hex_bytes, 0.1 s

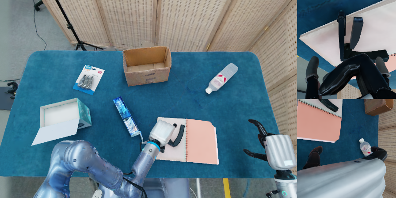R 364 603 104, -38 74 55, 0 -60 80, 105, tips 10 68 137, 5 159 139, -8 82 87, -26 81 81, -40 82 67. L 90 764 119, 43 86 -25, 49 1 87, 103, tips 20 70 131, 30 164 132, 33 87 88, 41 86 64, 54 82 51. Camera 821, 0 93 38, 100 0 0

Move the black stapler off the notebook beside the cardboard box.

8008008008008008000008008008008008008008008008008008008008008008007FE7FB809800800800000800800800800800800800800800800800800800800800
